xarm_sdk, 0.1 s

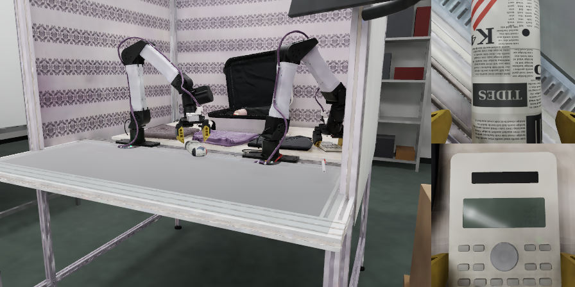R 281 -464 13, 46 22 -86, 44 -90 0, 80. L -15 9 47, -35 -32 -88, -66 75 -1, 80. Camera -1213 -687 312, 88 44 -20, 45 -89 0
right.set_servo_cartesian([281.1, -464.2, 13.1, 179.8, -30.8, 26.2])
right.set_gripper_position(729)
left.set_servo_cartesian([-15.5, 9.0, 46.8, -179.2, -28.3, -138.7])
left.set_gripper_position(730)

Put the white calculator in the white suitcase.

right.set_servo_cartesian([278.9, -464.0, 7.2, 180.6, -29.9, 25.9])
right.set_gripper_position(676)
left.set_servo_cartesian([-15.8, 9.6, 34.0, -180.9, -27.0, -137.0])
left.set_gripper_position(728)
